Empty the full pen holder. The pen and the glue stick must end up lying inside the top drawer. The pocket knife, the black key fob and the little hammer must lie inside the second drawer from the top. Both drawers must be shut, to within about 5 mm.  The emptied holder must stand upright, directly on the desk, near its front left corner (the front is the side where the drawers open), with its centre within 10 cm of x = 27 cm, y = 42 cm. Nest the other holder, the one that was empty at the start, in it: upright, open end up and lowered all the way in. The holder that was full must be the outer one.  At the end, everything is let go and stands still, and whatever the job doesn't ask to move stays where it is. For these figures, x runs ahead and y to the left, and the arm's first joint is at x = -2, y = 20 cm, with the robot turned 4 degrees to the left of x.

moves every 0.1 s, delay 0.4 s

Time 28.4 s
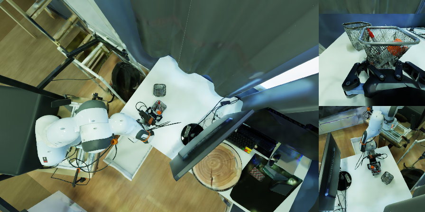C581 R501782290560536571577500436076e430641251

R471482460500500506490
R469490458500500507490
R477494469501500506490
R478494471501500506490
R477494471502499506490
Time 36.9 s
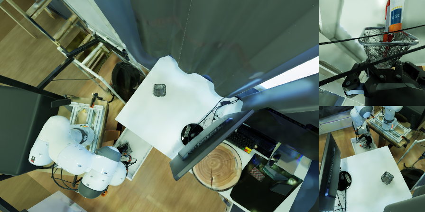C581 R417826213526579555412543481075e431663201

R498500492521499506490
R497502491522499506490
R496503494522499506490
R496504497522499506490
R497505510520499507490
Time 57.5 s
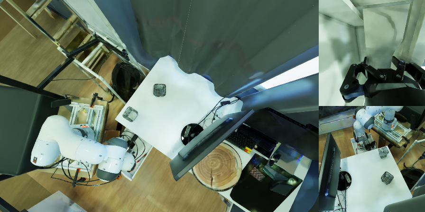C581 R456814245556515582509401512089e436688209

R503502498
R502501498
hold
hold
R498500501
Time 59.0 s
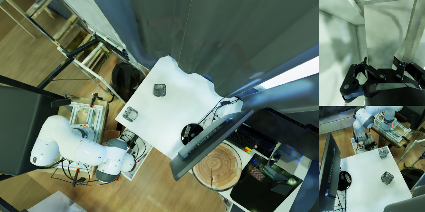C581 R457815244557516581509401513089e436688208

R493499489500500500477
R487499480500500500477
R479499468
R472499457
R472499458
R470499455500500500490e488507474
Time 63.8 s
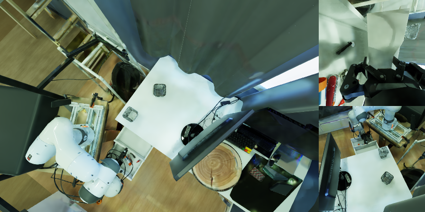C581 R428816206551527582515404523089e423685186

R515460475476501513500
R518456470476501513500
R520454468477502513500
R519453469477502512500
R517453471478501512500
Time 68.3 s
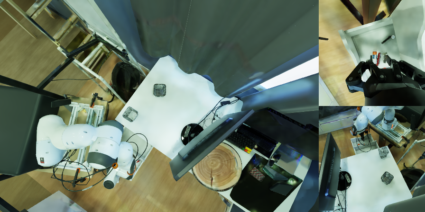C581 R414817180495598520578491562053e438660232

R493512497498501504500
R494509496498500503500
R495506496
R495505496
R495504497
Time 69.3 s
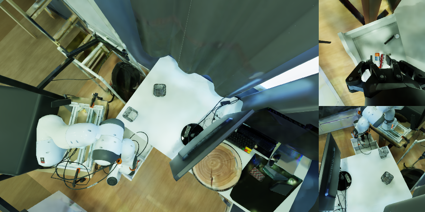C581 R413822180490598518580498559053e440665234

hold
hold
hold
hold
R499513505501500500488
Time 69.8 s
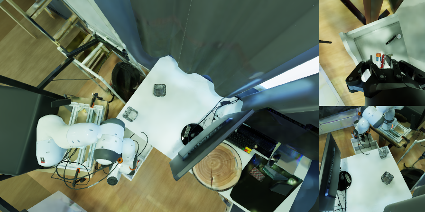C581 R412823180489598517580499560053e440666235

R498527510501500500488
R498530511501500500491
R495539512
R494541510
R495537507
R495534504
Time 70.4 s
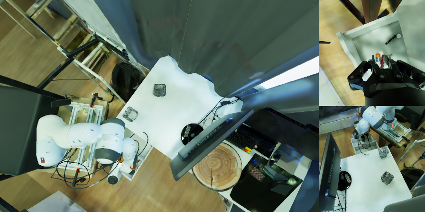C581 R412826182489598518581498559040e440670235

R497530501
R498527500
R499522499
R501518496
R503514494
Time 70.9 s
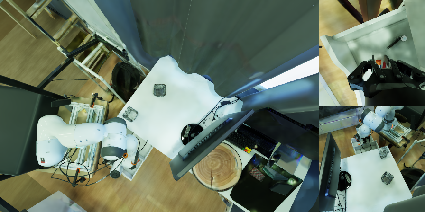C581 R410838186488598518581500559041e441680236

R505512493
R506508493
R506506492
R505504491e500499481
R503503493e500498482
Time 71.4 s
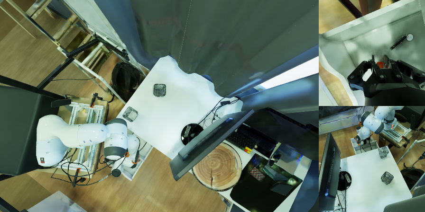C581 R410844185488598517581500559041e441685236

R501502495
R499502499
R498501501
R498501502
R499501501
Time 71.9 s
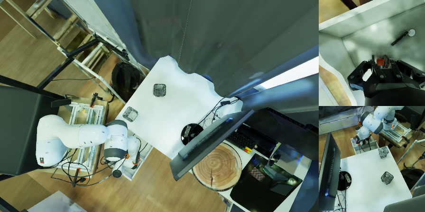C581 R413845182489598516581499559041e440686233

hold
hold
hold
R501498501
R501498502
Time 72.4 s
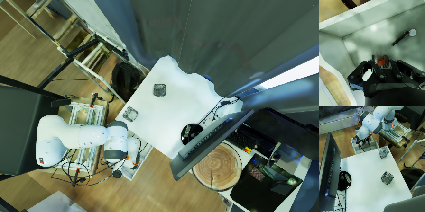C581 R412846182488598517581499559041e440686232

R501498502
R501497502
R501497501
R500498501
R499498501
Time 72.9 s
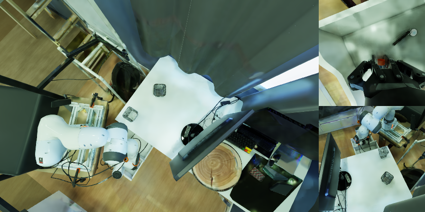C581 R412846182489598518580498560041e440686230

R498498501
R497498501
R495498498
R494498494
R496498489
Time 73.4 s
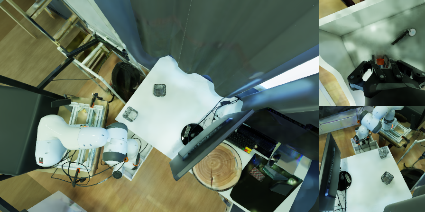C581 R413846182489598518580498560041e440686230

R498499485
R502499482
R505500483
R508502485e499501486
R510503487e499501486
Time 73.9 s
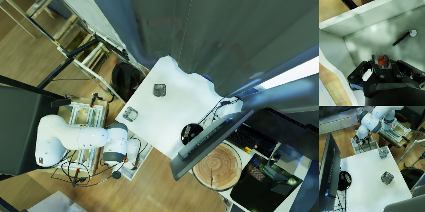C581 R411846181488598518580499560041e440686229

R511503488
R511503488
R510503488
R508504491
R506504493
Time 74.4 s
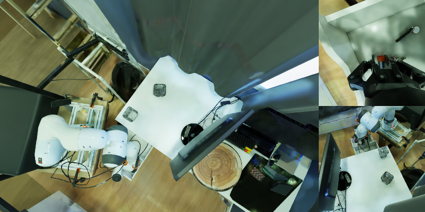C581 R412845177488598518579498561041e440685226

R505504495
R504504495
R503504495
R502504495
R500504496
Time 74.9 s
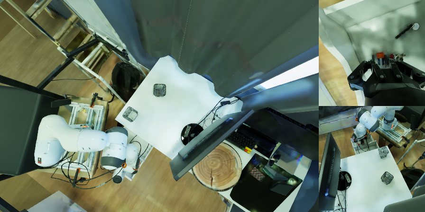C581 R414845175489598518579498561041e440685224

R499504498
R498504499
R498503500
R498502501
hold
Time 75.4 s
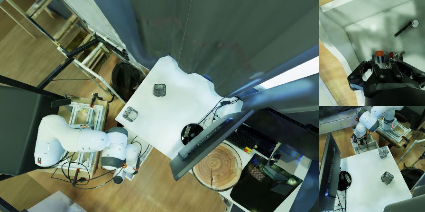C581 R415845174489598518580498560041e440685224

hold
hold
R501499501
R501499501
R501499501
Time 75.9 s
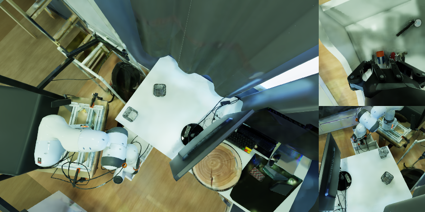C581 R414846173489598518580499560041e440686224

hold
hold
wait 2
R500499501500499500460
R500499501500499500460
R500499501500500500462
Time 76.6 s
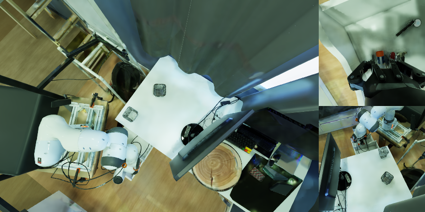C581 R414846173489598518580498560041e440686224

R499500500500500500472
R499500500500500500474
R499500500500500500474
R499500500500500500474
hold
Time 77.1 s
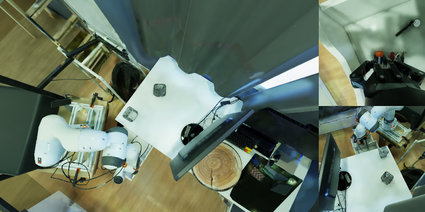C581 R415846174489598518580498560027e440686224

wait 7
R499486500
R500473500
R500453502
R502435505
R503421509501504499490
R503413513502508498490
R502410516502512498490
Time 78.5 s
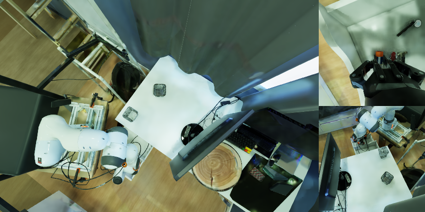C581 R413843172488598517580499560027e440684225

R501409517502514498490
R500410518503516498490
R500412519503516498490
R506423527503516497490
R512433535502515497490
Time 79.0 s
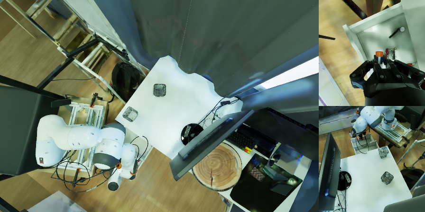C581 R412816171488598516584501554027e438662231

R519454546502513497490
R524470552502511498490
R525482551501509499490
R524489547500508500490
R525492543498507499490
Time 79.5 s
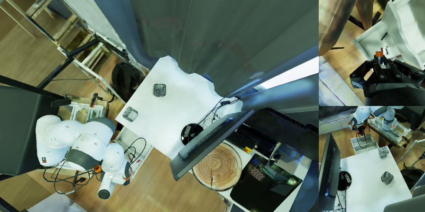C581 R414791176493598519593500538027e430639237

R526494542497507499490e481482523
R521494530497506498490e484485516
R522494531497506498490
R523495532497507498490
R526495538497508498490
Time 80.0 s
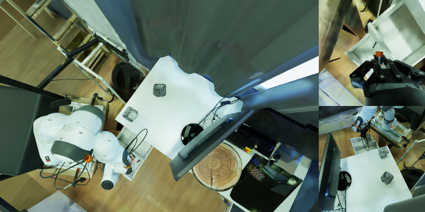C581 R422788195494597523596499529027e423630247

R522494529497506498490
R522494531497506498490
R524494534498507498490
R526494539498508498490
R523493530498507498490
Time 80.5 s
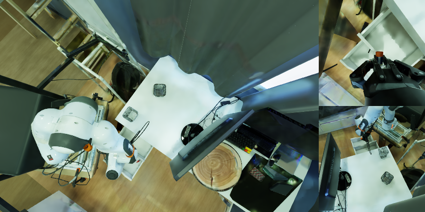C581 R429788207495597523597500523027e420628255

R524500529497506497490
R526507529497507497490
R523522522497506497490
R519533514497504498490
R513545503496502499490
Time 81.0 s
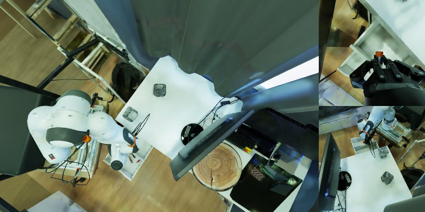C581 R435788219496597523599500517027e417627260

R509553495496501500490
R507544492497500500490
R508543492
R509539495
R511537498
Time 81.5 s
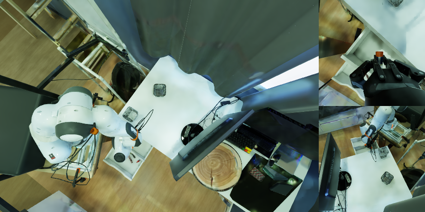C581 R439795227499597523599498512027e419631264

R510528500
R509525500
R509522501
R509520501
R509519501
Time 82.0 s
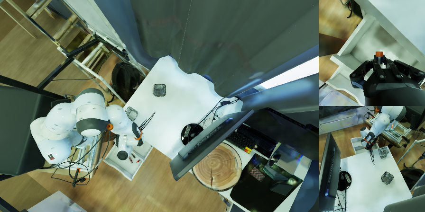C581 R439810225497598521599501512027e426645267

R508517501
R508516501
R508516501
R508516502
R508513502
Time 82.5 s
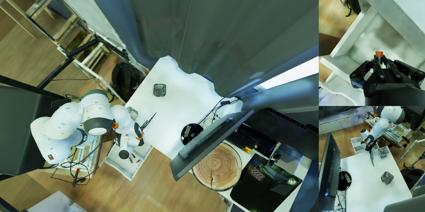C581 R439815225497598520599501512027e429651267

R507510502
R507507502
R507505502
R507504502
R507504502
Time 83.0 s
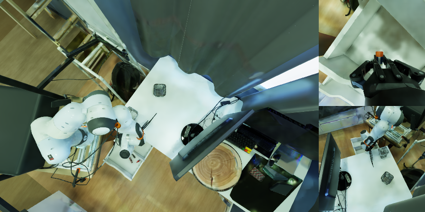C581 R439819225497598520599501512027e430655267

R506504502
R504503500
R502502500
hold
hold
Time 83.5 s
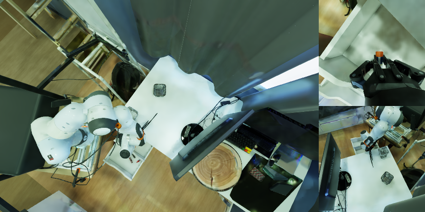C581 R440820225498598521599499512027e431656267

hold
hold
hold
hold
R499499498499500500517
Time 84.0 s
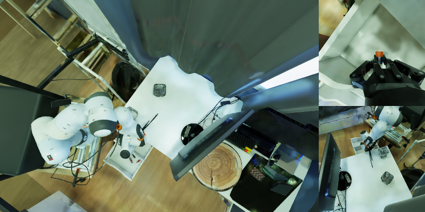C581 R441820225499598522599498512027e431656266

R499499498499500500517
R499499499499500500517
R499499500499500500510
R499479500
R499460501
R499441502
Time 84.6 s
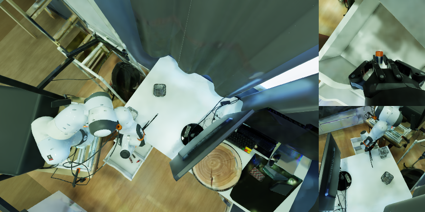C581 R441820225499598521599498512043e431655266

R499427503502499500500
R497430501504497497500
R493438498505494495500
R489453491507489493500
R487465485507484491500
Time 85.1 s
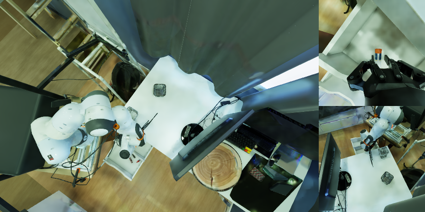C581 R442811223499598518599499514044e428649266

R487476481509481490500
R489482480510479488500
R491486478511478487500
R492487477511478486500
R493488476510478486500
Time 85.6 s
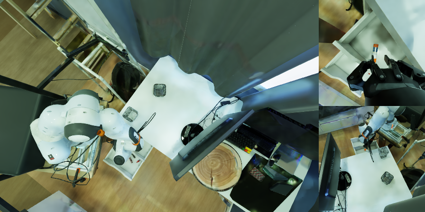C581 R442797217504598519596491526044e423635261

R493490476509477486500
R493495477507477487500
R493499477506477488500
R495505476503477488487
R496510475501477489487
